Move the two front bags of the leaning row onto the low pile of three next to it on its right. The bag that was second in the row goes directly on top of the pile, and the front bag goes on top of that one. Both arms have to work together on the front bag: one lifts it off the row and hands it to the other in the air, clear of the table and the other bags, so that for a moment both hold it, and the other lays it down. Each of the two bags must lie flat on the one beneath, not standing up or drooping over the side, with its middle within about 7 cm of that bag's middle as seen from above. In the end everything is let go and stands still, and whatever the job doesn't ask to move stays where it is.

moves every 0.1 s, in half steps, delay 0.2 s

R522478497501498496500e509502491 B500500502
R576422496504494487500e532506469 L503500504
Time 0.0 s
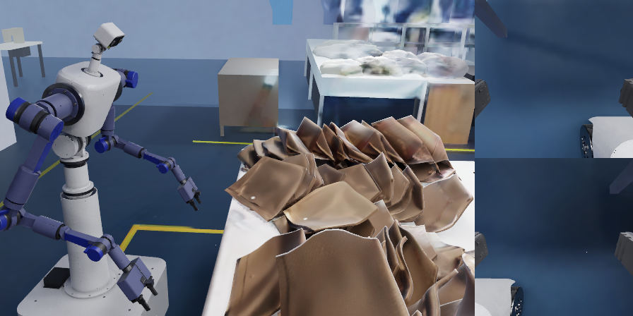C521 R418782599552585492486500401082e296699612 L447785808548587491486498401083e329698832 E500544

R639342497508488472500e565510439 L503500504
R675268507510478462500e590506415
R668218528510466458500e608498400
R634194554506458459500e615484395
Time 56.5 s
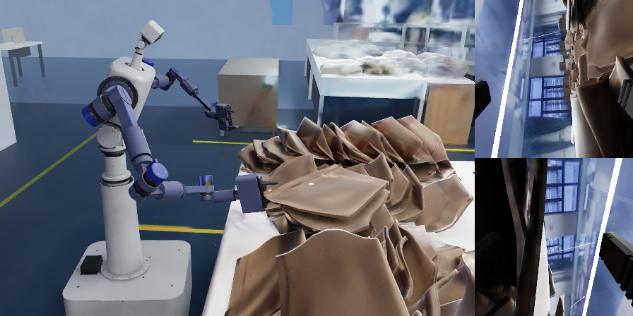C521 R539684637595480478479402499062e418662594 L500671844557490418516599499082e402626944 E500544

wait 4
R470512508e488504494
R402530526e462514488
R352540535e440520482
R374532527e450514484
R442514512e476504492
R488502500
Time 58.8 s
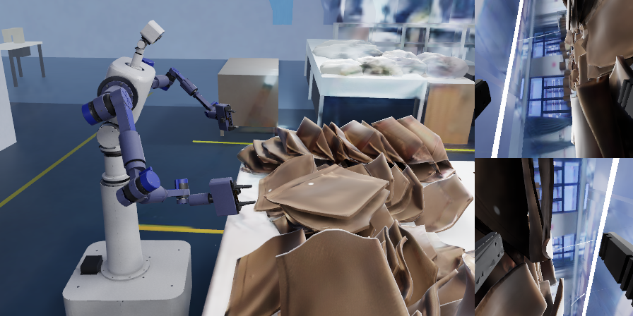C521 R514690643596480478479402498062e409665591 L500671844557490418516599499082e402626944 E500544

done
